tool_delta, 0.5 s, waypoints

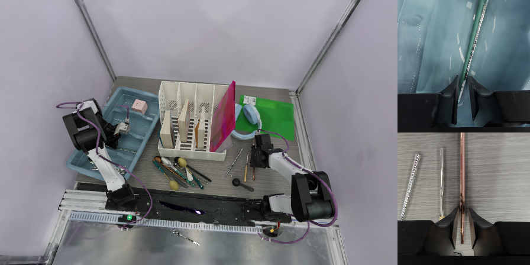R 294 961 396, 6 91 41, 99 -1 -12, 20. L -410 951 488, 46 86 -23, 4 -28 -96, 16. Camera 978, 1 86 51, 100 -2 0

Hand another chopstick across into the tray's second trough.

R497499501501498499480 L502501497501500500499
